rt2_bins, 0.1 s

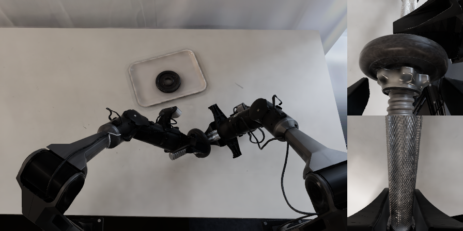R 281 -81 101, 0 53 -85, -86 -44 -27, 25. L 239 -28 125, -8 -78 -62, -24 -59 77, 81. Camera -14 21 930, 41 1 -91, 1 -100 -1

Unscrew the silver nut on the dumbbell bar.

0 128 128 128 128 128 128 255 128 128 128 145 105 116 45
